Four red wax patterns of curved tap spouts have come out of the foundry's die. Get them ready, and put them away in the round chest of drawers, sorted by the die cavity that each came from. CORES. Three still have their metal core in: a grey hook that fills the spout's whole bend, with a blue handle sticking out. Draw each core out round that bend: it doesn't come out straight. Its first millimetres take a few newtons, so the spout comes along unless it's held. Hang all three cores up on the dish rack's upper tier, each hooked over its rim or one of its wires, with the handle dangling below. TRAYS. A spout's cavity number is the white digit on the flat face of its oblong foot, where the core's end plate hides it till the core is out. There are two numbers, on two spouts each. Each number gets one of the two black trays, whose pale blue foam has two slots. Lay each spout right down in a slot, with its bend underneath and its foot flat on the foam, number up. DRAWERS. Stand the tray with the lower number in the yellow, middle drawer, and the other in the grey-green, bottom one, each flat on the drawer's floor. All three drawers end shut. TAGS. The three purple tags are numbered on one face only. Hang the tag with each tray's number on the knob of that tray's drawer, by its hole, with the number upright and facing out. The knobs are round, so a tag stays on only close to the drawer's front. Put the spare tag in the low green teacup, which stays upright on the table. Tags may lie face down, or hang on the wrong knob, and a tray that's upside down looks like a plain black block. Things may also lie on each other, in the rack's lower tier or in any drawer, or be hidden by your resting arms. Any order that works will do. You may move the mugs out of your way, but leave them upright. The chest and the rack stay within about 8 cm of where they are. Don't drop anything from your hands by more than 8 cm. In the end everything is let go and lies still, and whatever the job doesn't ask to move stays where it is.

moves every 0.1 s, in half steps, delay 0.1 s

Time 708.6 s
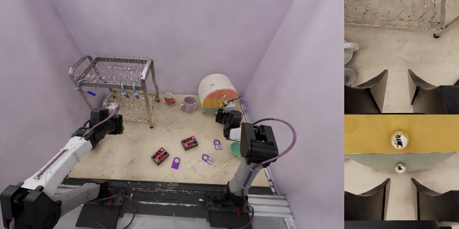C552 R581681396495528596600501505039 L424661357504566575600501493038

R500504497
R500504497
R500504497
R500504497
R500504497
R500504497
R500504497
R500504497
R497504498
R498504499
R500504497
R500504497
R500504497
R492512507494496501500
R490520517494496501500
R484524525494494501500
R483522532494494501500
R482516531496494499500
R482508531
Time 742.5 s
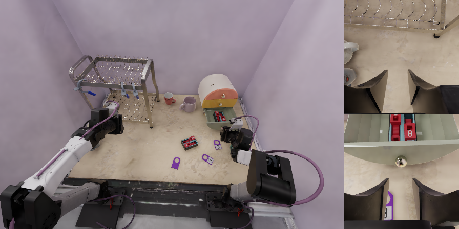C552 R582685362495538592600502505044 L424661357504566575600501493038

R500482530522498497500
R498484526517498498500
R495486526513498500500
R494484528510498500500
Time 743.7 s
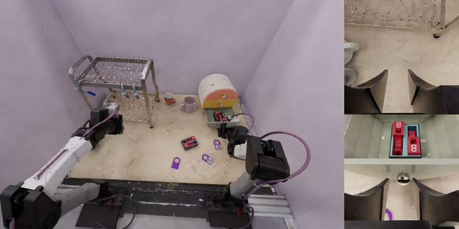C552 R581686373493532595600501508044 L424661357504566575600501493038

R504484588507502500500
R502484597506504499500
R503486600506504499500
R501486598506504499500
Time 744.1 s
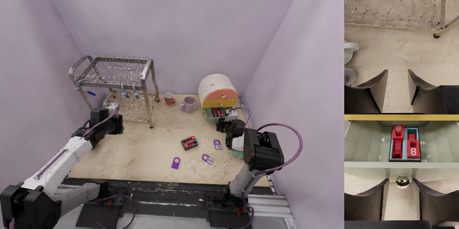C552 R580686384492531595600501508044 L424661357504566575600501493038

R503490570504504501500
R503492562
R504492555
R504492558
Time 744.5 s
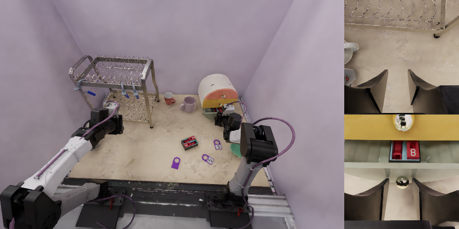C552 R580686394492530595600501508044 L424661357504566575600501493038

R502492554
R504492545
R503492540
R503492532
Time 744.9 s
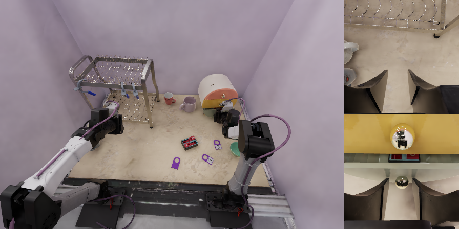C552 R580686401492530595600501508044 L424661357504566575600501493038

R503492530
R503492530
R503492530
R502492531
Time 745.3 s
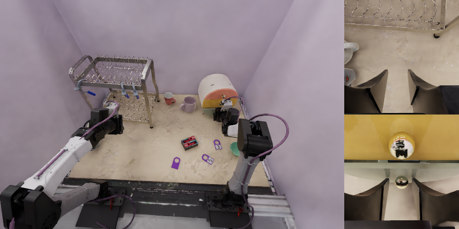C552 R580686403493530595600501508044 L424661357504566575600501493038

R502492531
R502490527
R502492521
R502490517
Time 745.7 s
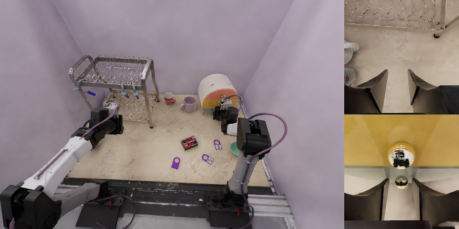C552 R579686405493530595600501507044 L424661357504566575600501493038

R504490515
R504490515
R502490514
R502492514
R500492510
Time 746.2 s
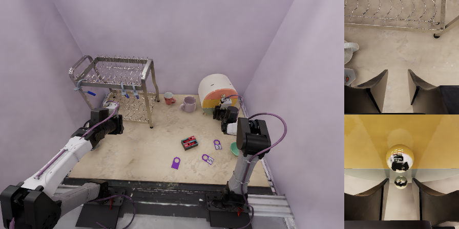C552 R580686406493531595600501507044 L424661357504566575600501493038

R501492508
R501492506
R499492504
R499492504
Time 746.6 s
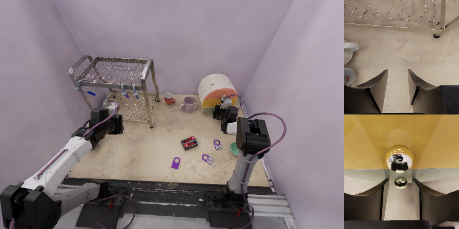C552 R580686407494530595600501506044 L424661357504566575600501493038

R500494503
R500494503
R500494503
R500494503
R500494503
R499494502
R499494502
R499494502
R499494502
R499494502
R499494502
R499496502
R499496502
R502492491
R502490481
R502490471
R502488461
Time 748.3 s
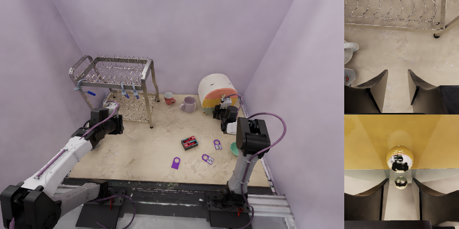C552 R580686407494529595600501506044 L424661357504566575600501493038

R505486454
R510488450
R511480456497502500500
R511478458497502500500
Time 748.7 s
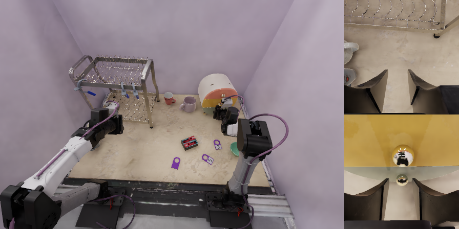C552 R579682404494526596600500506044 L424661357504566575600501493038

R509458462502500501500
R509438464506500502500
R511422466510500503495
R508416466512500504495
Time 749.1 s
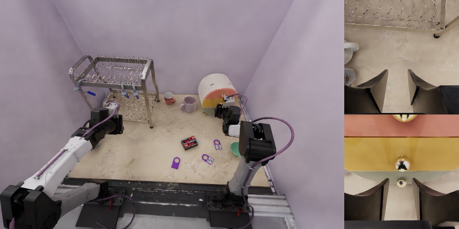C552 R580670403495518598600499505043 L424661357504566575600501493038

R505452466505500504500
R504490468496498505500
R503524470489498504500
R504540471484498505500
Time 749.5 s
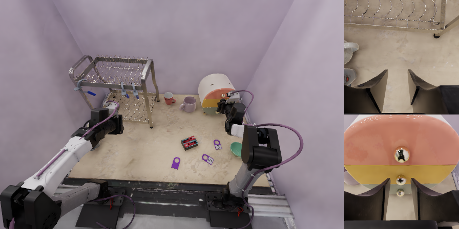C552 R580659402495509599600498505040 L424661357504566575600501493038

R504540471484498505500
R505536474485498504500
R504532475485500504500
R500520483490500503500
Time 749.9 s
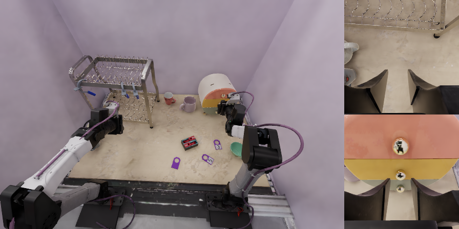C552 R581662400495512599600499505040 L424661357504566575600501493038

R497510490494500501500
R498504496
R500504500
hold
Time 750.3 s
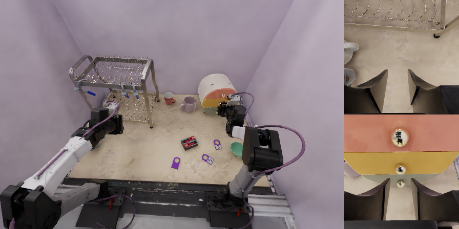C552 R581664399495515599600500505040 L424661357504566575600501493038

hold
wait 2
R498496516
R495492526500500500500
R496492529
